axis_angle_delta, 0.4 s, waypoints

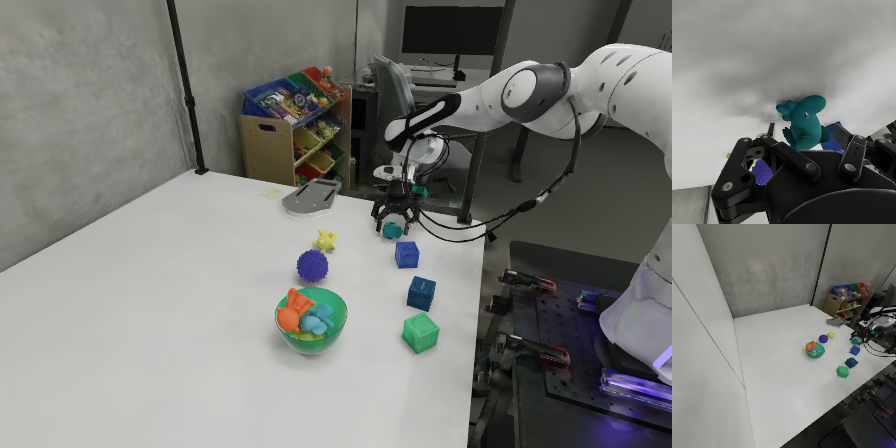R 514 -352 21, -2 66 -75, -96 19 19, 88. Camera 355 572 641, 29 -79 -53, -94 -35 0

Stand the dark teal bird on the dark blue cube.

position: -0.1 -0.1 0.1; rotation: 0.70 -0.63 -0.32 0.3
